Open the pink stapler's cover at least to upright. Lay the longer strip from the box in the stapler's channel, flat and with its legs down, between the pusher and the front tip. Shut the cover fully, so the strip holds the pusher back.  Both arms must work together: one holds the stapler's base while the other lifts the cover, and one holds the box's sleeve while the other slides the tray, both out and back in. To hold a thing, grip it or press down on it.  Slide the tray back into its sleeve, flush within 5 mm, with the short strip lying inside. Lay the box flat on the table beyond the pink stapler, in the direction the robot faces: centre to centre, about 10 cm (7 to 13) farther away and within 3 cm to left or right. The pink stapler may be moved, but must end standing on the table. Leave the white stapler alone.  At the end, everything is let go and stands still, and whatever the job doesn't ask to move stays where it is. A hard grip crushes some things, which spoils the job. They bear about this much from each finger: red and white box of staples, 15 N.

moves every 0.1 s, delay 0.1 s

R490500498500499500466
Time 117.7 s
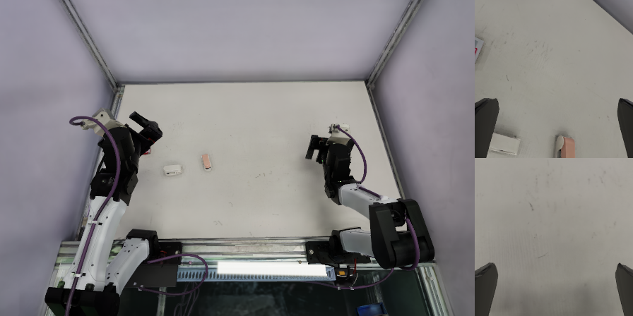C561 R580714377513532594599501486088 L429673365482534592580451534088

R481500496500498500466
R457500491499496500476
R439500487499495500500
R427500483499495500500
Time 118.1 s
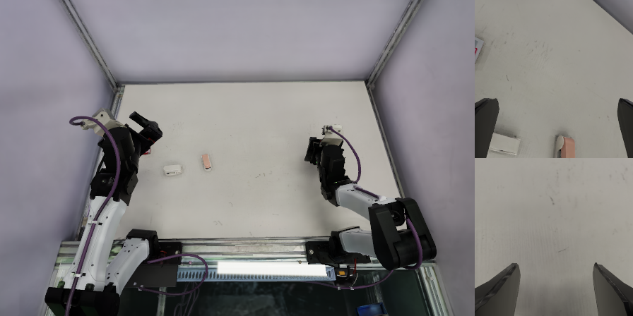C561 R571715375507533594600501492055 L429673365482534592580451534088

R425497484500497500500
R426494488501499500500
R425489491502500501500
R424488491503501502500
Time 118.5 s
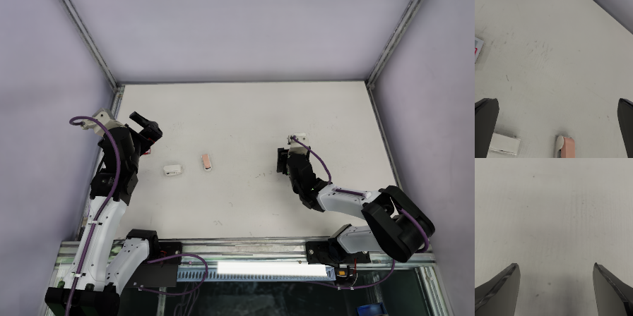C561 R543718368494536593600498508055 L429673365482534592580451534088

R424489490502501502500
R423490489502500502500
R423491488502500501500
R422492487502499501500
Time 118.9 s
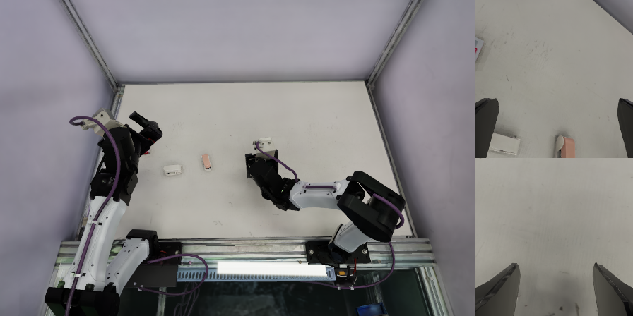C561 R516717364485537592599498516055 L429673365482534592580451534088

R421493487501498501500
R423494487501498500500
R426494487501498500500
R444495490501499499500
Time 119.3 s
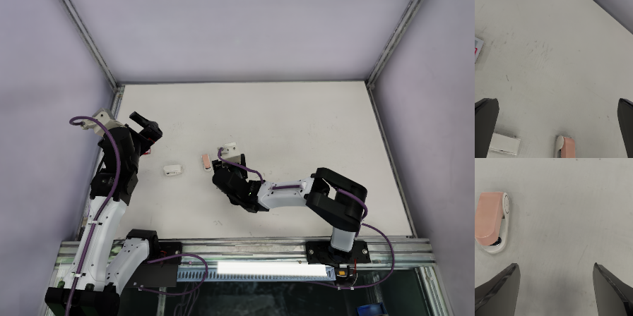C561 R488717359477537590597499525055 L429673365482534592580451534088

R460496492
R483495497501503499500
R494493502502504499500
R500492502502504500500
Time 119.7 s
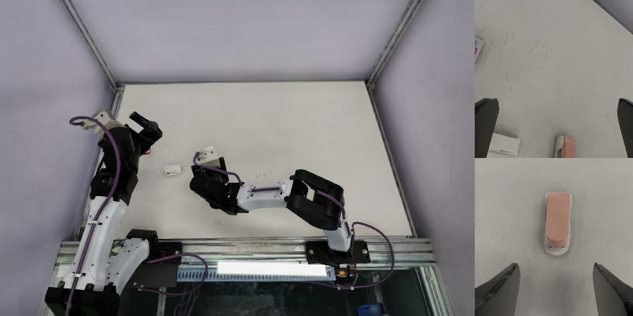C561 R475718356474538589596499529055 L429673365482534592580451534088

R500491503502504501500
R500491503502504501500
R499490503503504501500
R499491502503503501500
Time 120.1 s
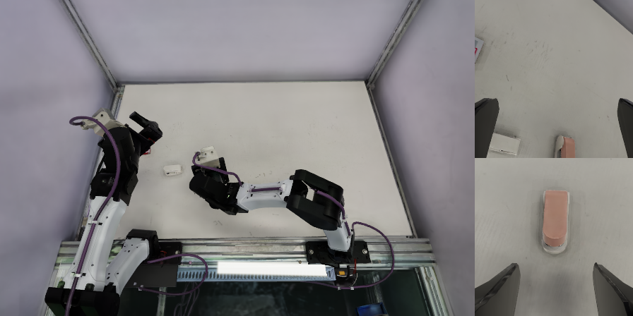C561 R475718356475538589596498528055 L429673365482534592580451534088

R499494501
hold
hold
hold
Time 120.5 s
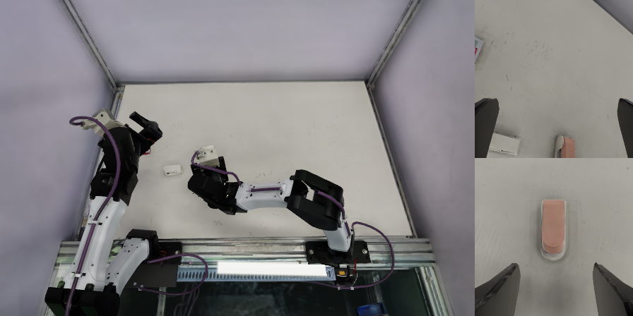C561 R475716357477536591597498525055 L429673365482534592580451534088

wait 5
R498504503
R496508506
R494515511
R492518517
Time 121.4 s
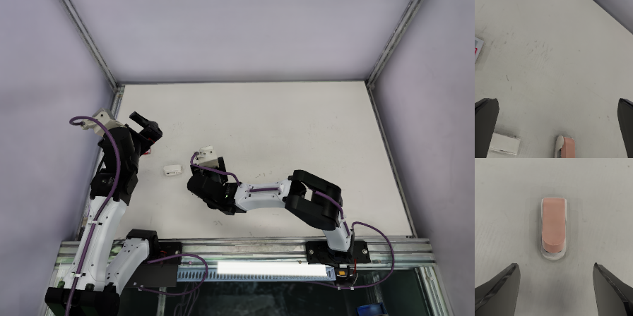C561 R475718357478536590597497525055 L429673365482534592580451534088

R492516519
R493512521
R494506521499498503500
R493503520500498503500
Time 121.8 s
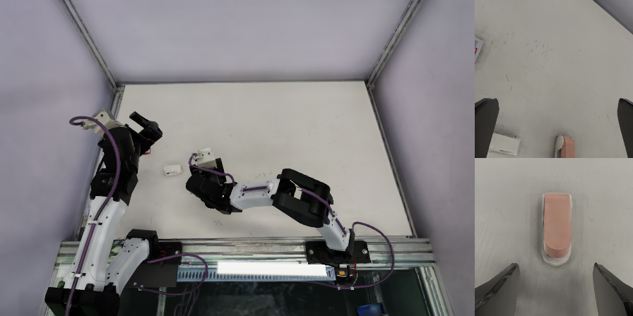C561 R473725360479537591597496524055 L429673365482534592580451534088

R493502516500498503500
R494502513500498502500
R496501509
R497499507
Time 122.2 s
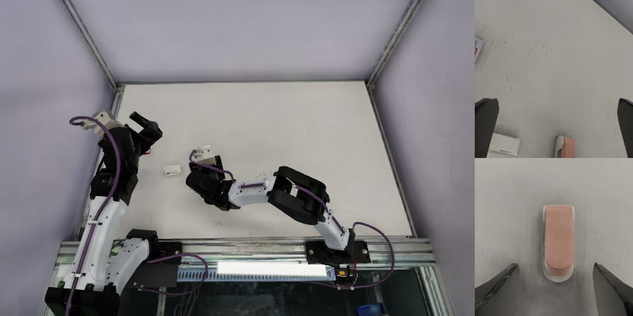C561 R472726363479537591597497524055 L429673365482534592580451534088

R498497507
R499497507
R499498506
R499498504
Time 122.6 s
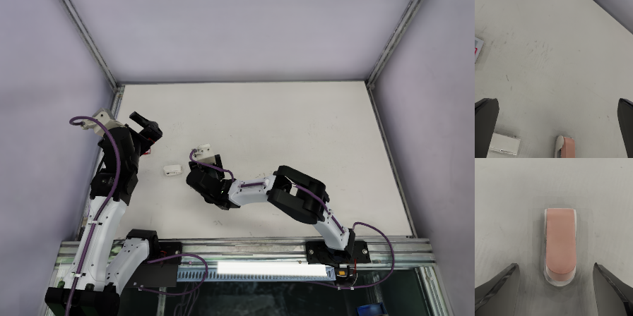C561 R472726364478537590597498525055 L429673365482534592580451534088

R499499501
R499499499
hold
hold
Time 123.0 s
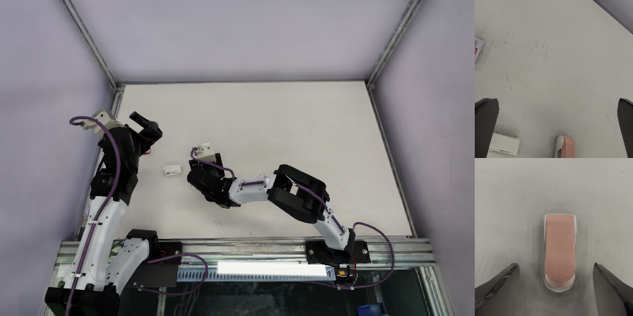C561 R471726365476537590597498526055 L429673365482534592580451534088

hold
R500499499500500500492 L500500500500500500492
R500499499500500500492 L500500500500500500492
R500499499500500500484 L500500500500500500484
R500499499500500500484 L500500500500500500484
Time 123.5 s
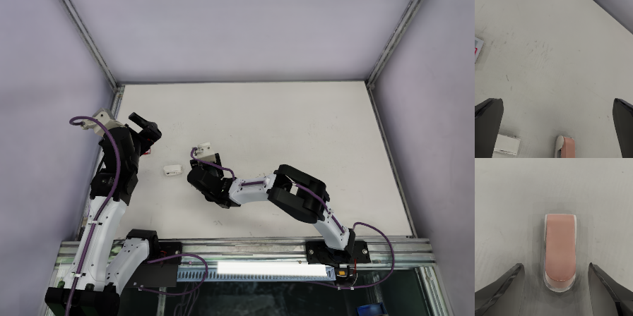C561 R471726365476537590597498526046 L429673365482534592580451534079

R500500499500500500484 L500500500500500500484
R500500499500500500484 L500500500500500500489
R500500499500500500486 L500500500500500500494
R500500500500500500491
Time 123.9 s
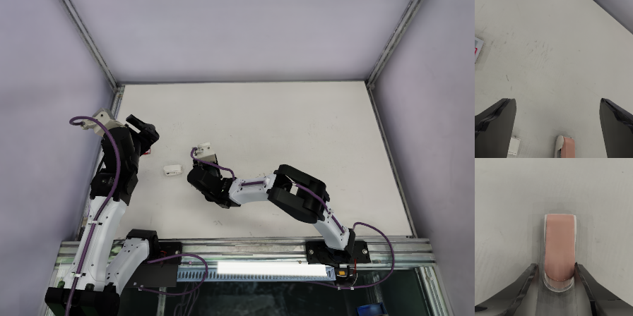C561 R471726365476537590597498526025 L429673365482534592580451534060

R501500500
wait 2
R501500500500500500506 L506504500500506501500
L513508500500512503500
L529518501502526507500
L542520502505539510500
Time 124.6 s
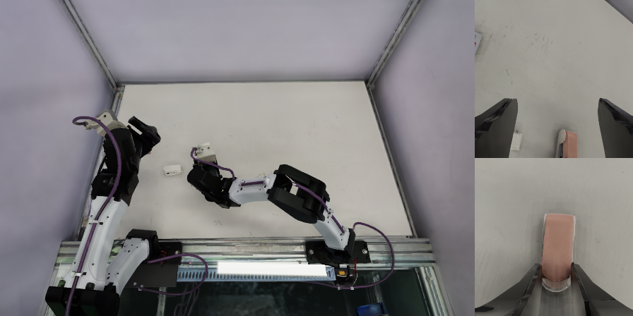C561 R471726365476537590597498526022 L431676365487536592583452530059

L553521502509550511500
L561518503513557511500
R500495499 L567516503517561511500
R500491499 L570516502520564510500
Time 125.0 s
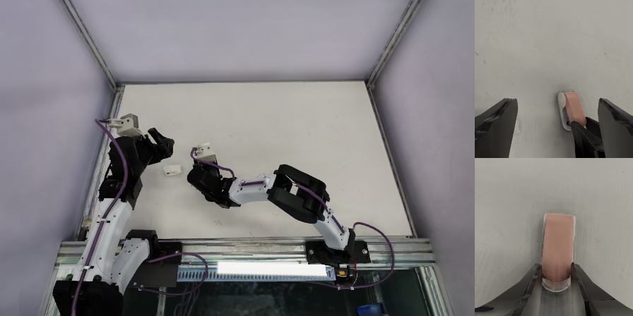C561 R471726365476537590597498526022 L444688364523537590591459494059

R509484498500494500500 L570516500522564508500
R517477497500489500500 L568513498525564506500
R537477493500474500500 L567511496527564504500
R550477494501463503500 L567509494530564501500
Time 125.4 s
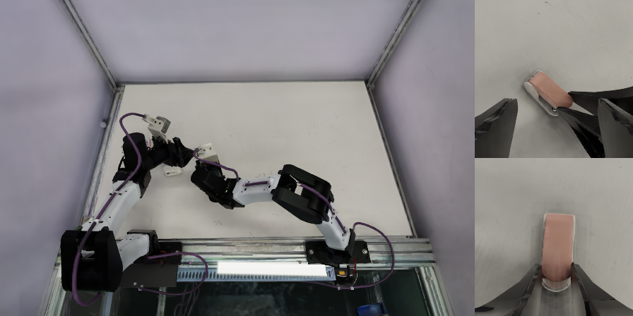C561 R475725363472539588595497532022 L462702365567534566575465443059

R558481492502452504500 L567509494530565498500
R554481490503445507500 L565504497532564494500
R546481483504439508500 L561503497531561491500
R542482476504435508500 L557507493528559489500
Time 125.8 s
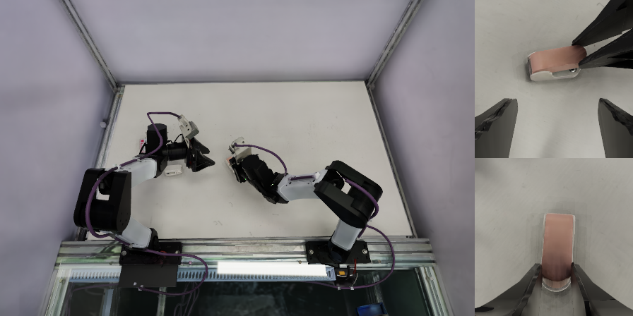C561 R501725363445544570578500562022 L481712365594527522529477407059

R530487472505441507500 L543506487520548489500
R522495468504446506500 L531505483513538489500
R510507467502459504500 L516500478505525491500
R500516468500471503500 L508495478500515492500
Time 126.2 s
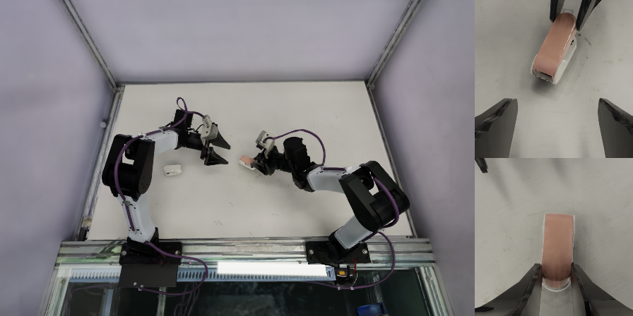C561 R515721363418539542546501589022 L494718368596523484484499401059

R493517473499480503500 L503490479497509493500
R494519479498487502500 L502486485497505493500
R496511487499492502500 L504485491498503493500
R496504491501494502500 L504487494497502494500
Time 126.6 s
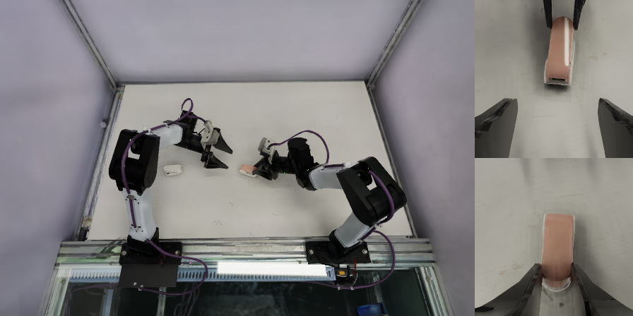C561 R515726358412538528531502595022 L495719364595522476476501403059

R497502493501495502500 L504487495497502494500
R498503492500495502500 L504488495497502495500
R498504492499496501500 L503490497498501496500
R498505492498496501500 L503493499499501497500
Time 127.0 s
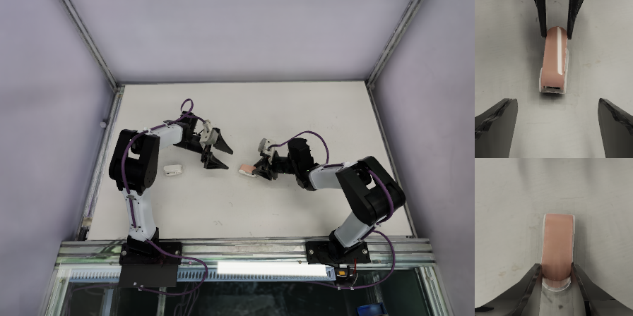C561 R514725358411536527530501596022 L495717363595518474474500403059

R498505493498496501500 L501496500
R499504495499497501500 L500498501
R500502497
R500501498
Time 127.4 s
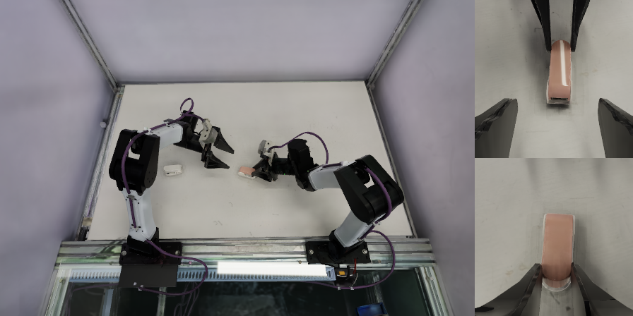C561 R514726356410536524526502596022 L496715362595516474474500404059

L500502501
L500502501
L500502501
L500502501
L500502501
L500502501
L500502500
L501507499
L503512498
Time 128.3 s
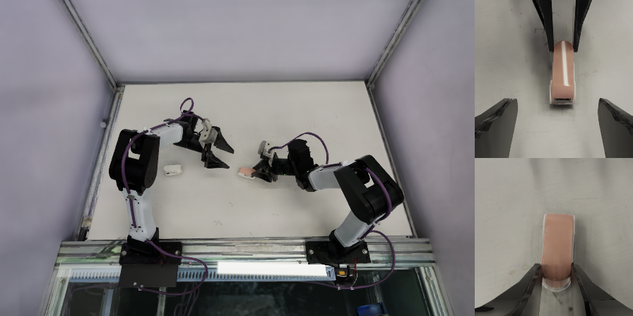C561 R514726356409535523526502597022 L496715363595516474473500404059

L507523495499501502500
L510534490498502502500
L513539489498502502500
L513538489
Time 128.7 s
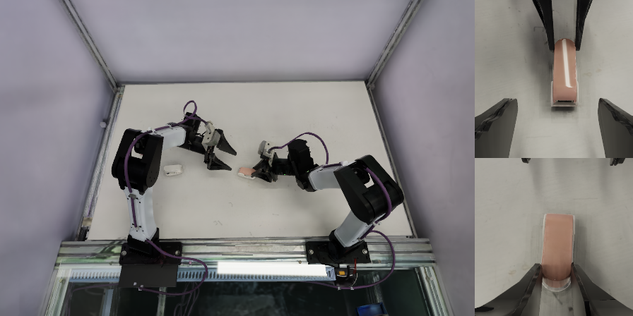C561 R514726356409535523526502597022 L498720361595516472472500404059

L512529494
L512521498
L512517501
L511516501
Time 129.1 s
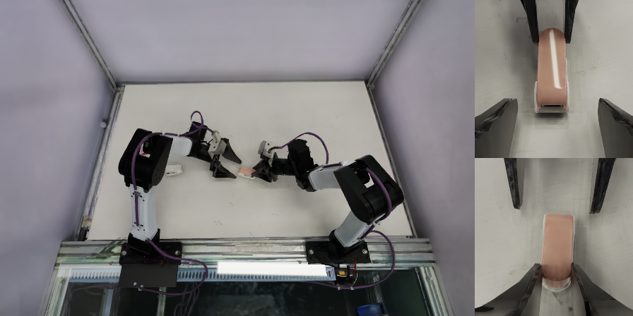C561 R514726356409535523526502597022 L503728358594515470470499405059

L508514501501498502500
L505512502501498503500
L502510502500498503500
L500509501500498503500
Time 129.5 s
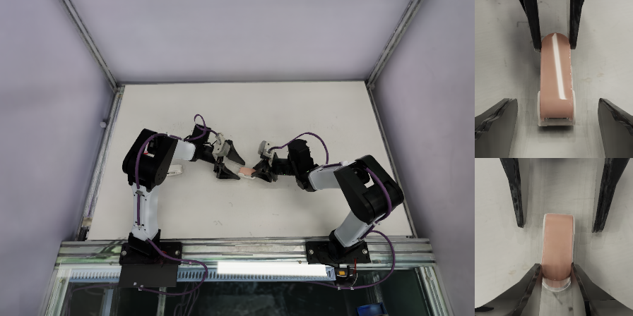C561 R514726356409535523526502597022 L506730358594514469469500405059

L499509501500498503500
L499507501500498503500
L499507501500498503500
L499507501501498503500
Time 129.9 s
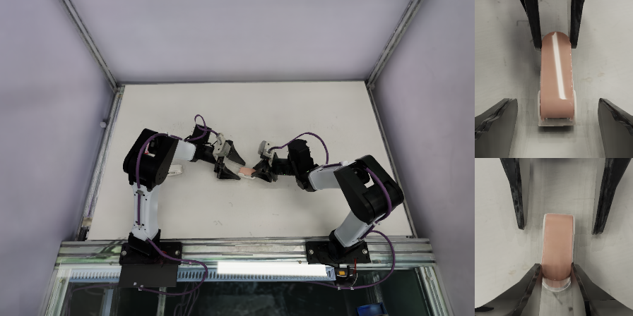C561 R514726356409535523526502597022 L506730358594514469469499405059

L499506500501498503500
L499505500
L498504498
L499502499
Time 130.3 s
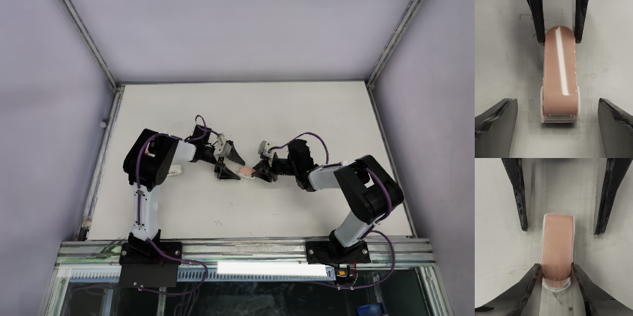C561 R514726356409535523526502597022 L506732358594517471471500404059

hold
hold
hold
hold
L500499499500500499460
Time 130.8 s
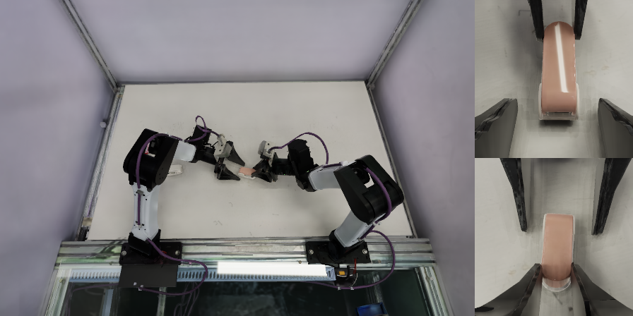C561 R514726356409535523526502597022 L506732358594517471471499404059

L500499499500500499460
L500499500500500499471
L500498501500500499492
L500498500500500499491
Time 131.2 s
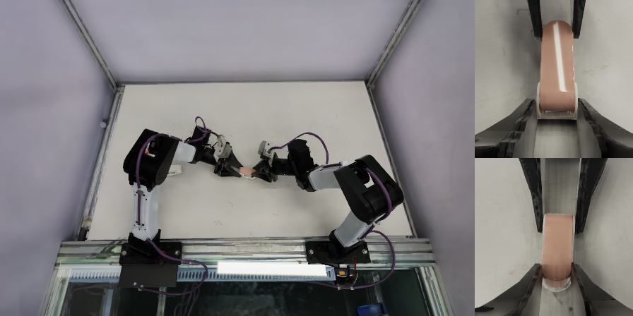C561 R514726356409535523526502597022 L505733358594517471471499404027

L500498501500500499491
L500498501
L500498501
L500498501
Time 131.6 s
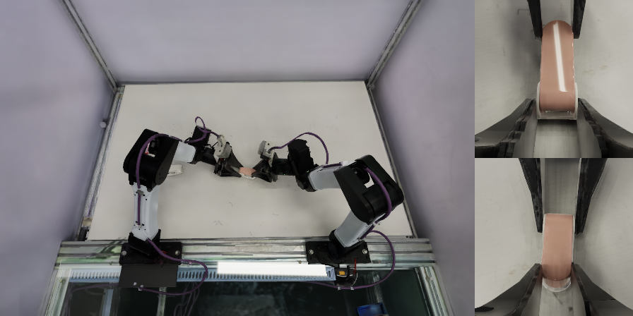C561 R514726356409535523526502597022 L505733358594517472471499404027

L500498500
L500498500
L501498500
L501498500
L501498500
L500498500
hold
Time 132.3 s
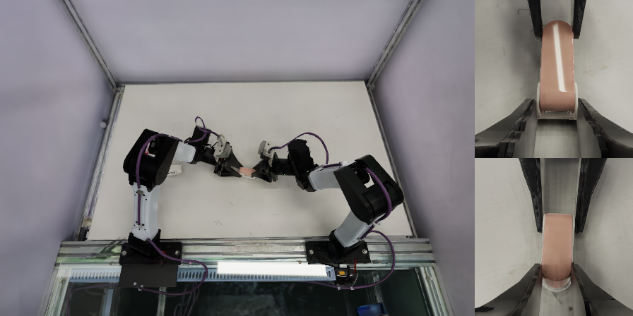C561 R514726356410535523526502597022 L505733358594517472472498404027

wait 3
R499497500499500499508
R498495500
R494489501499500497500
R491482501499500496500
R486477503500500495500
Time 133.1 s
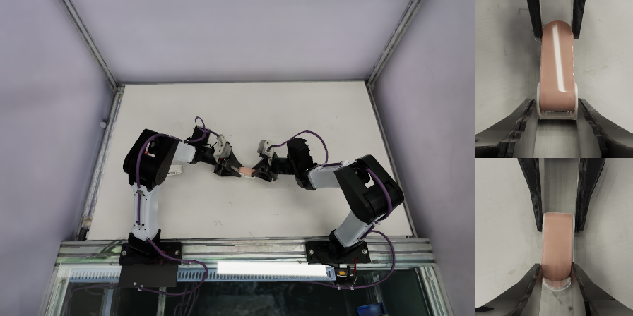C561 R514726356410538523526504596022 L505733358594517472472499404027

R482472504501500495500
R476470506502499496500 L501499499
R471469506503498497500 L502499498
R466471507504497499500 L503499497
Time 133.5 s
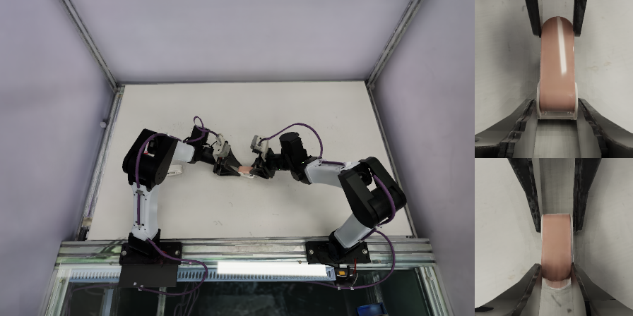C561 R512725358416549523530506595023 L504733359595517473473498404027

R462472507505496500500 L505499495
R459478507505495501500 L505498495
R463487507503496500500 L505499495
R474494506 L502499498
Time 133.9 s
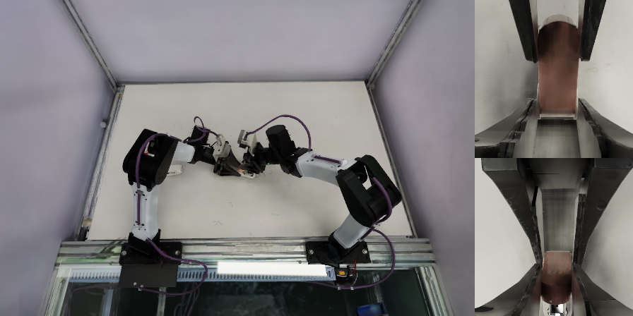C561 R502720360417552522527503596022 L505732358595517472472499404027

R482497505502499500500
R488496504
R491495503
R493495503
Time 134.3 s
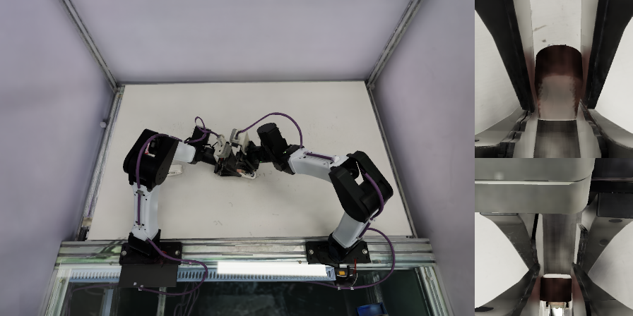C561 R498720361418553521526503596023 L505732358594517472472499404027

R494494502
R495494502
R494494502
R495494502
R495494502
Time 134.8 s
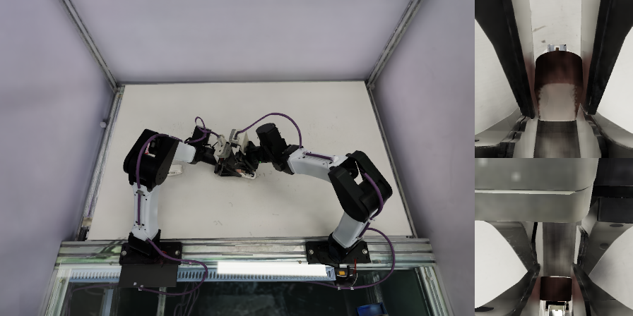C561 R498720361418554521527503596022 L506732358594517472471499404027

R496494502
R496494503
R497494503
R497495503
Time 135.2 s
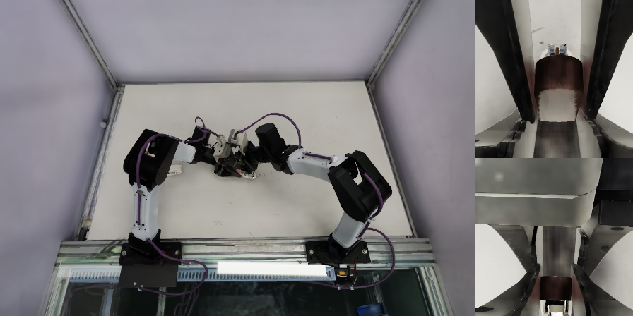C561 R497720360418554521526503596022 L506732358594516471471499404027

R498495503
R498495503
R498495502
R498496502
R499496502
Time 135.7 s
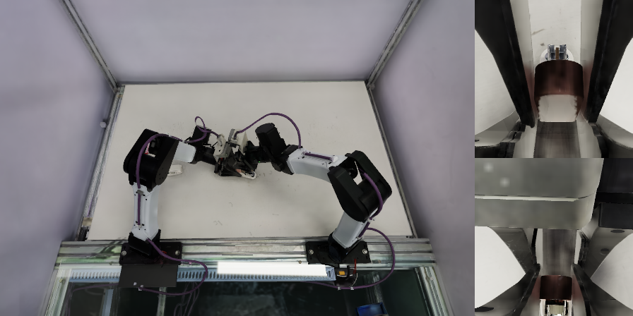C561 R497720361418553521526502596022 L506732358594516471471499404027

R499496502
R499497501
R499497501
R499497501
R499497501
R499497501
R499497501
R499497501
R499497501
R499497501
R499497501500500501536
R499497501500500501536
R500499499499500500527
R504507494496500497500
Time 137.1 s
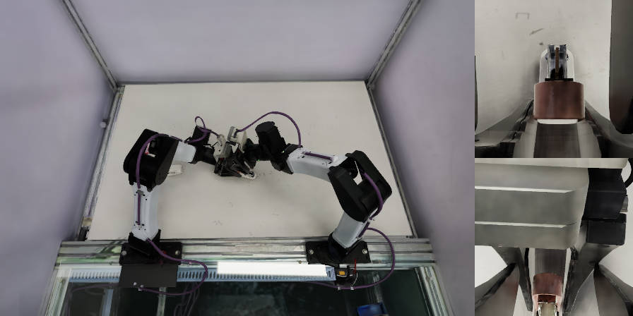C561 R495717363416549523526499596057 L506732358594516471471498404027

R506511492495500496500
R506511492495500496500
R506510493495500497500
R512507492496500497500
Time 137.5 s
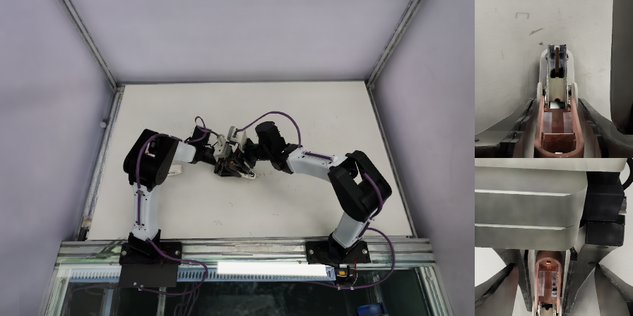C561 R496717362416550523526500596057 L506732358594516471471498404027

R518503492498500498500
R531499491495502500500
R544496493493505503500
R544498502483511508500
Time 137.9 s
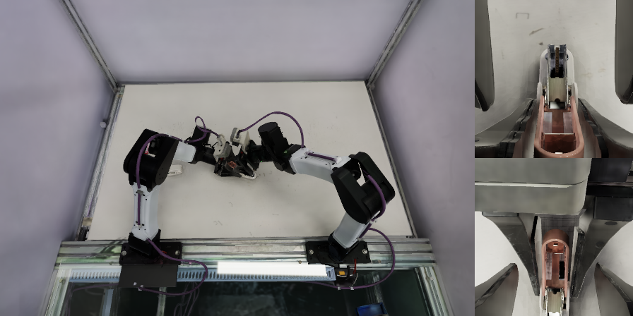C561 R500718361417552522527504596057 L506732358594516471471498404027

R537503509473515512500
R527510516461519516500
R521515519454521519500
R517516523450522522500
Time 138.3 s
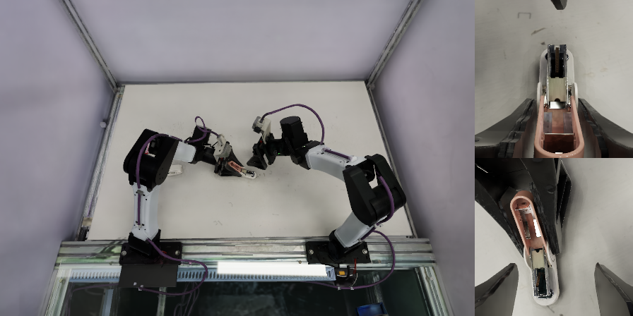C561 R513717366416548525542529586057 L506732358594516471471499404027

R513508528451523524500
R512500531452523526500
R511498533452522526500
R512499532452520526500
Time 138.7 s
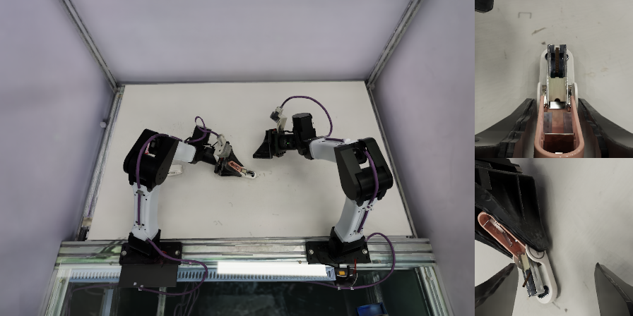C561 R520723375413542525549577541057 L506732358594516471471499404027

R512500531453519525500
R509498524462514521500
R506496518470510517500
R502493510483505512500
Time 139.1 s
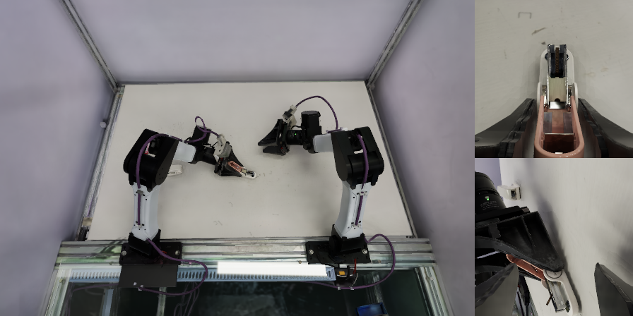C561 R524726383410535526537593501057 L506732358594516471471499404027

R500493506491502507500
R500496503497501504500
R501499503
R501500503
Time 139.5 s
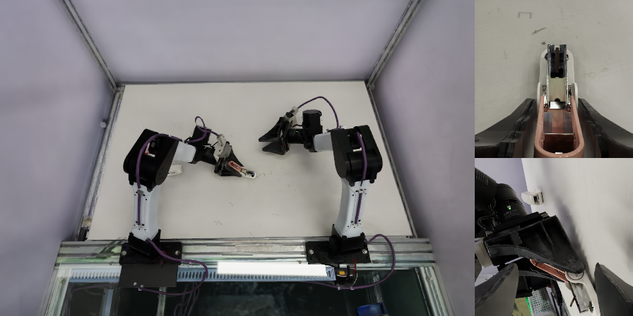C561 R524724384409532525530595489058 L506732358594516471471499404027

R501501502
R501502502
R501503502
R501502501
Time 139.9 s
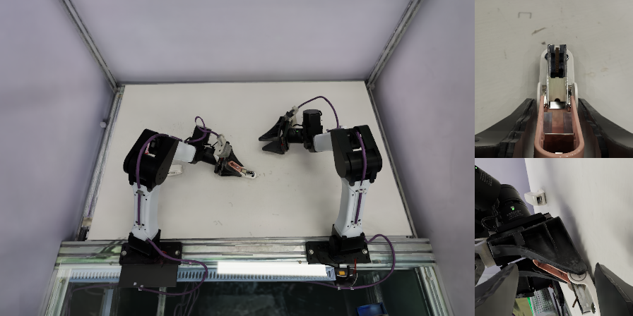C561 R524724385408531525529595489058 L506732358594516471471499404027

hold
hold
hold
L500500500500500500538
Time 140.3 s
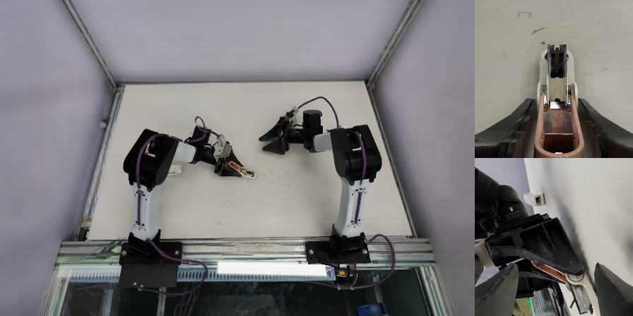C561 R524724385408531525529595489058 L506732358594516471471499404027

L500500500500500500538
L494497501500500500531
L487495503
L472488507
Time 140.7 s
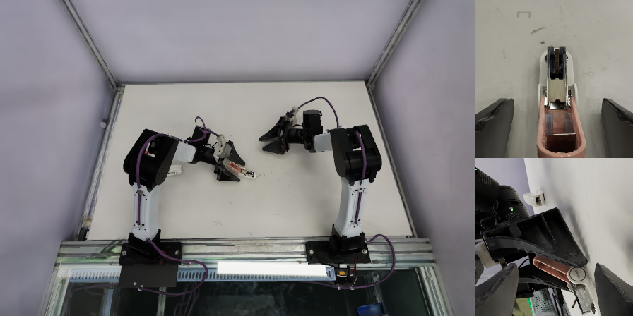C561 R524724385408531525529595489058 L505733357594517471471499404064

L458479515500498500500
L444468517500489500500
L434464507497480501500
L428459500495466502500
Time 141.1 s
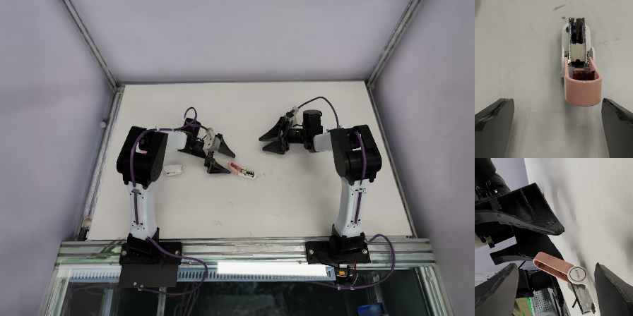C561 R524724385408531525529595489058 L493729364596519478477502403064

L430449506499456502500
L432456519502449504500
L432465533503445505500
L427479536500441504500
